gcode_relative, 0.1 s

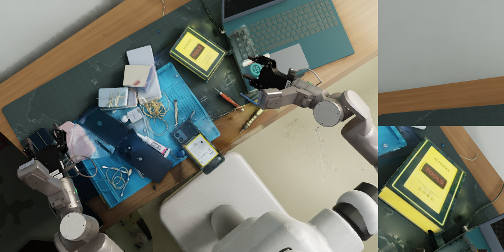R 393 -327 117, 85 23 -48, 50 -62 60, 47. L 573 226 198, 95 -17 -28, -18 -98 1, 70. Camera 288 -21 1093, 8 -7 -99, -62 -79 0

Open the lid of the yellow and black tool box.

T1 G91 G1 X9.5 Y9.6 Z-7.6 A-2.2 B-1.3 C1.4 S45.6
